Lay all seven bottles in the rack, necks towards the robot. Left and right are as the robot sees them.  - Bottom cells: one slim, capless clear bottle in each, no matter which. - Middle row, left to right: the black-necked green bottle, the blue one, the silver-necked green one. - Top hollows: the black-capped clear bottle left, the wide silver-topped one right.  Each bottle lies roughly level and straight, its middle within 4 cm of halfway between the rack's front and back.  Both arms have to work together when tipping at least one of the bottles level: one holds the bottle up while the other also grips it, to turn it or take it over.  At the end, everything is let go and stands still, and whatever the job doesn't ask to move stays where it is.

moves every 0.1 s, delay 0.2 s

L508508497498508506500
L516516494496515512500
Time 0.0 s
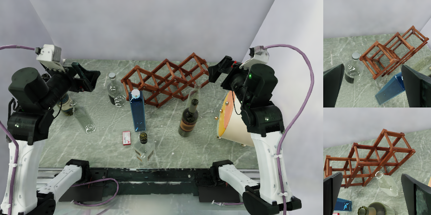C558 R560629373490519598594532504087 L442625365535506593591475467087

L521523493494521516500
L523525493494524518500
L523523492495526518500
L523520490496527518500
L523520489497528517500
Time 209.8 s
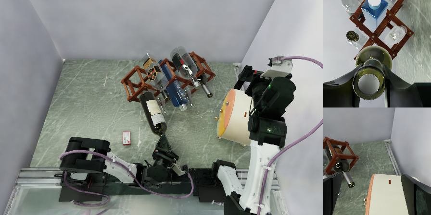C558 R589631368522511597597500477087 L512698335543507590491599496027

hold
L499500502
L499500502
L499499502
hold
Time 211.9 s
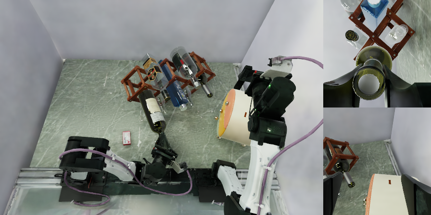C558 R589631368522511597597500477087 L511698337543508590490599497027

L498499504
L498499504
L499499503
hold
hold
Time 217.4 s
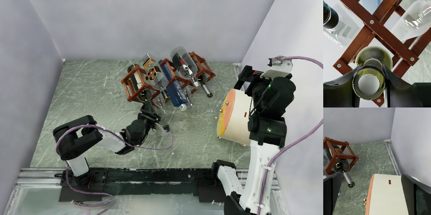C558 R589631368522511597597500477087 L494696378543506590491600497027

L501528500492501506490
L498552498486501509490
L498548498487501508490
L497545498488500506490
L496542498488499506490
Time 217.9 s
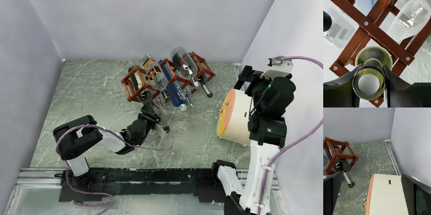C558 R589631368522511597597500477087 L494699378544510590487599495027

L496542498488499506490
L496542498488499506490
L496542498488499506490
L498520500495499502490
L500498502501499497490
L500498502501499498531
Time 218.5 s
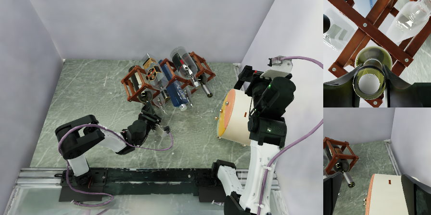C558 R589631368522511597597500477087 L495699378543509590488599496027

L500499502501499498531
L500499502500499498530
L500502501
L500504501
L500504501
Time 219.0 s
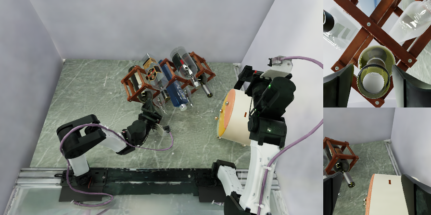C558 R589631368522511597597500477087 L495698378543506590489599498057

L501504501
L501504501
L501504501
L501504501
L500504501
L500503500
L500502500
hold
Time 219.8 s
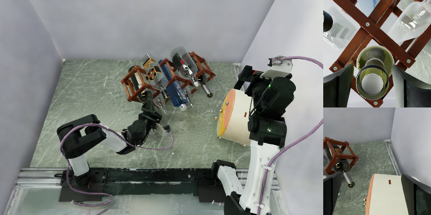C558 R589631368522511597597500477087 L495699379543507590491599497057

hold
hold
hold
L495499492501499500512
L489499485501498500512
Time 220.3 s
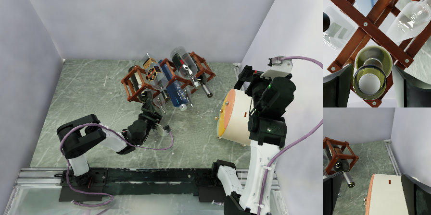C558 R589631368522511597597500477087 L494699379542508590490599496057

L485499478500498500509
L482498472
L481496468500498501500
L479499468499497502500
L478499463499497504500
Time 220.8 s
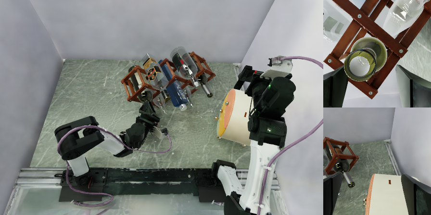C558 R589631368522511597597500477087 L490700373540509591488599495069

L478497459499497505500
L482486456500498503500
L485477457501498500500
L489477460501500498500
L491482462501502498500
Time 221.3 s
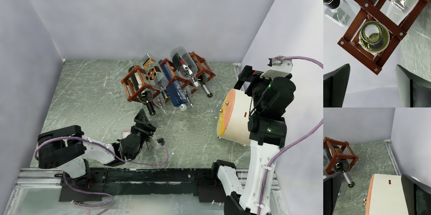C558 R589631368522511597597500477087 L487694359540508591488599496069

L492494474
L492503485500500503500
L491509494499499505500
L492510496499499505500
L493509497499500504500
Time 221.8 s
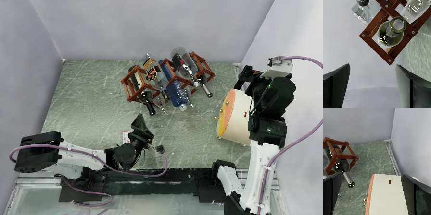C558 R589631368522511597597500477087 L486687350543505590493600498069

L494507497
L495505497
L498503497
L500501498
hold
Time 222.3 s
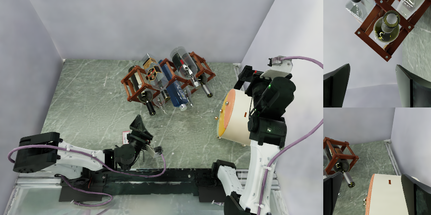C558 R589631368522511597597500477087 L484689350542507591490599497069

hold
hold
hold
hold
hold
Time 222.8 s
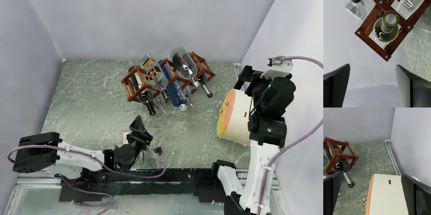C558 R589631368522511597597500477087 L485689350542507590490599497069

hold
hold
hold
hold
hold
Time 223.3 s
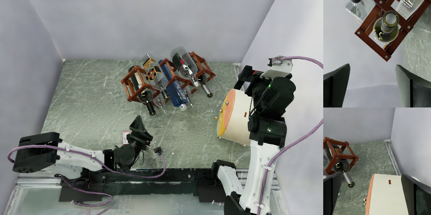C558 R589631368522511597597500477087 L485689350542507590490599497069

hold
hold
hold
hold
hold
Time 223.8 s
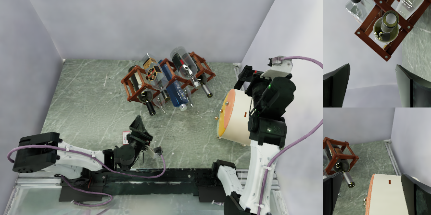C558 R589631368522511597597500477087 L485689350542507590490599497069

done
